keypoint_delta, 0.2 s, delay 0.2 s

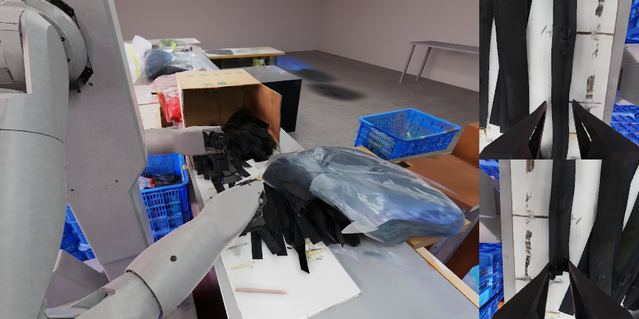R 5 610 526, -12 95 28, 93 1 37, 30. L -56 609 709, 9 96 -26, -94 -1 -34, 43. Camera 628, 0 54 84, 100 0 0

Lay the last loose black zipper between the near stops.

R500500500528500511472500489 L497511497499500503499500503
